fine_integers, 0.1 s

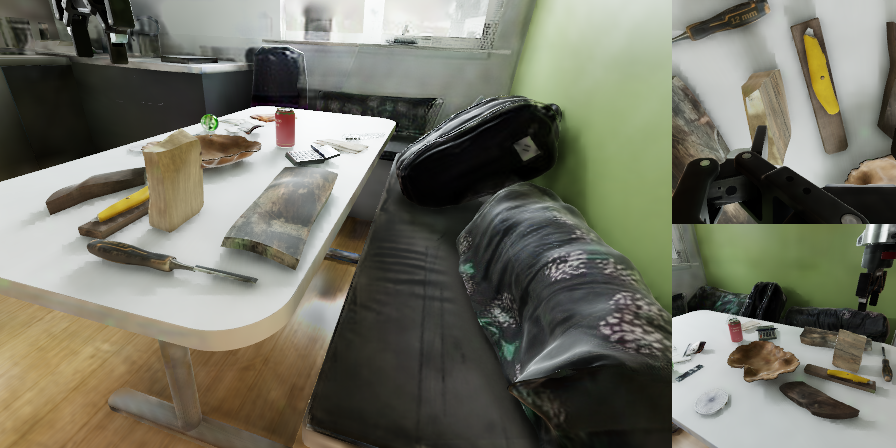R 445 16 267, -2 4 -100, -3 100 4, 88. Camera 181 -561 302, 76 46 -47, 54 -84 6
44538,1574,26694,404,-31259,-559,8840

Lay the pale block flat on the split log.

47718,-1467,25081,1499,-31301,-244,8840
